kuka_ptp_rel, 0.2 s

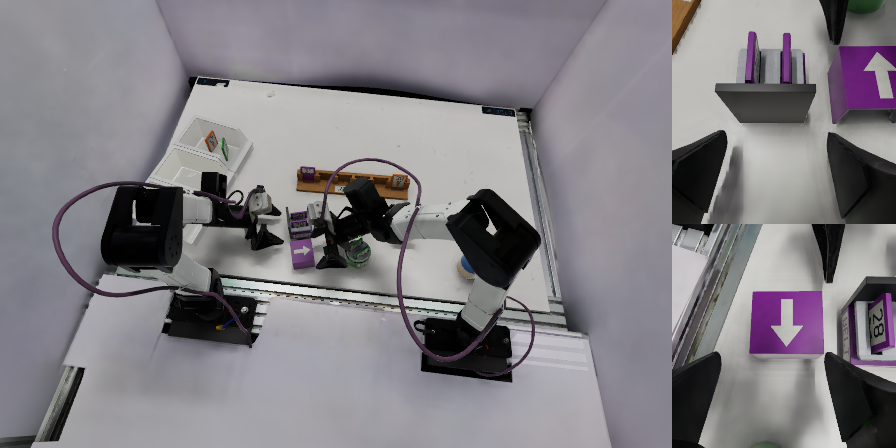R joints 51 103 49 11 -48 -33, 164 75 59, -28 84 -47, 95 29 -4, 83. L joints 6 85 23 -7 66 67, 230 185 36, 24 -90 -37, -97 -26 1, 82. Camera -198 5 891, 47 3 -88, 11 -99 2

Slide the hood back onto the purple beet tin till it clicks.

R: PTP_REL {A1 -0.03, A2 -0.02, A3 -0.15, A4 0.23, A5 0.07, A6 0.28}
R: GRIP(83.6)
L: PTP_REL {A1 -0.03, A2 -0.04, A3 0.01, A4 -0.01, A5 -0.02, A6 -0.06}
L: GRIP(83.8)
